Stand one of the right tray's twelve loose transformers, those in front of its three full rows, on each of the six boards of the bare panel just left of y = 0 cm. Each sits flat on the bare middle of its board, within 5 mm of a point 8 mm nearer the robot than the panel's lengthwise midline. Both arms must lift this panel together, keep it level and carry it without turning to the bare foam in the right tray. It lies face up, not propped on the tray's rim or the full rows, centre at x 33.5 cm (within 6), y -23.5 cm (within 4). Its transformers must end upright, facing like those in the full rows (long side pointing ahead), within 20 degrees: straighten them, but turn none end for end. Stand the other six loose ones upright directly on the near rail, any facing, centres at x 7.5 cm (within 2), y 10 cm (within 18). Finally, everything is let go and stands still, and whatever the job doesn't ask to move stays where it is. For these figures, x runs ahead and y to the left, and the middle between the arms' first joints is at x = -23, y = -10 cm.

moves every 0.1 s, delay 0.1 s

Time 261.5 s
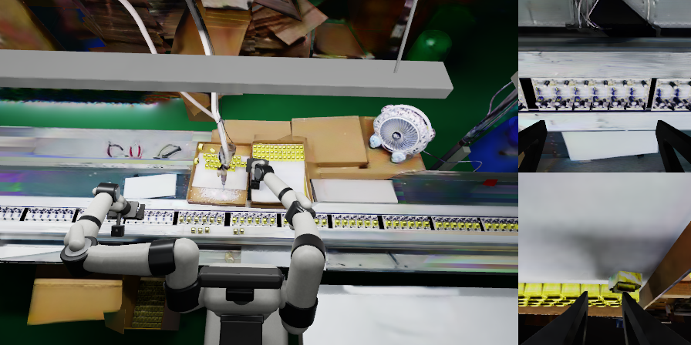C561 R506817437513578561401504515028e538734339 L375795358499600500400499502089e389698297

R511504489496500498500
R510503489497500499500
R509496492
R508489496
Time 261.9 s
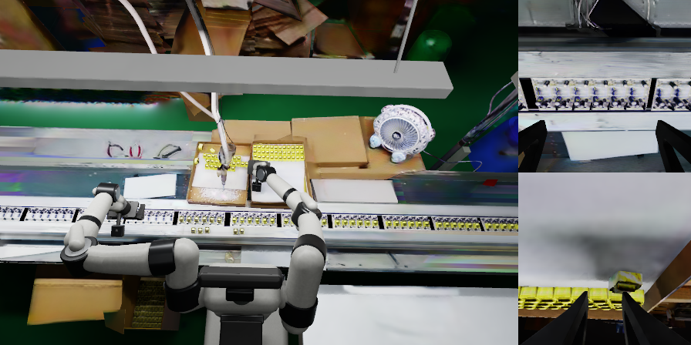C561 R508816434513580559401505515028e543734339 L375795358499600500400499502089e389698297

R506488499
R504489501
R501494500497503500500
R498499498495506501500
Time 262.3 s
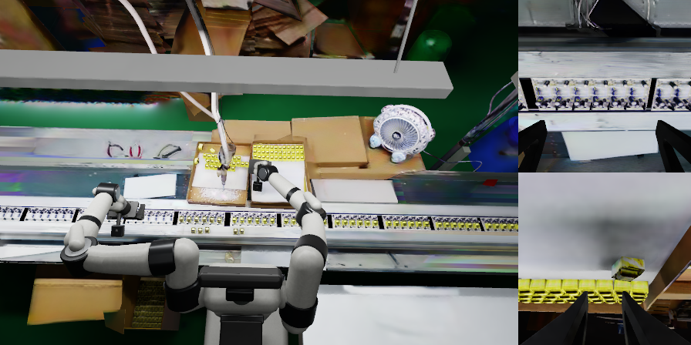C561 R509814433514581558401505516028e546733338 L375795358499600500400499502089e389698297

R494499500494509504500
R488499500492511506500
R487499499491512506500
R486501498491511505500
